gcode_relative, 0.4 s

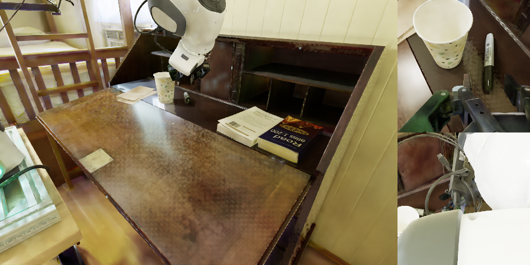R 567 -106 106, 34 63 -70, 88 -47 1, 45. Camera 76 -655 309, 62 61 -49, 70 -71 1

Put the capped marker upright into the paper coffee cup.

G91 G1 X9.8 Y7.2 Z-21.6 A0.6 B-0.6 C-1.7 S46.1
